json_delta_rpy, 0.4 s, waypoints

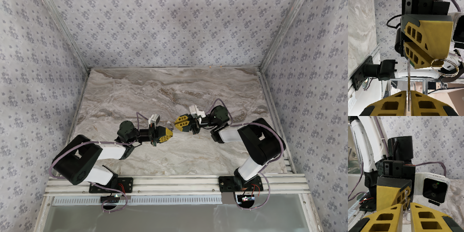R 212 -10 210, -16 98 7, 99 16 -2, 5. L 176 21 185, 2 -100 2, 8 3 100, 1. Camera -177 0 947, 51 0 -86, -1 -100 -1

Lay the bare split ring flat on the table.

{"right": {"position": {"x": 1.9, "y": -6.0, "z": -2.0}, "rotation": {"roll": -0.4, "pitch": 0.4, "yaw": -0.9}, "grip": 0.00}, "left": {"position": {"x": -10.1, "y": -5.9, "z": 6.0}, "rotation": {"roll": -2.2, "pitch": -3.5, "yaw": -1.3}, "grip": 0.00}}
